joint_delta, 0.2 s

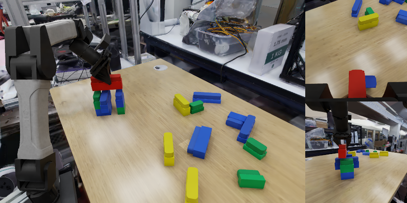R joints 60 120 114 -73 43 76, 291 337 147, 66 -21 -72, -34 -94 -4, 28. Camera 161 -406 514, 34 76 -55, 90 -43 -5

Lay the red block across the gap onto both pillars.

R504509503485517516472
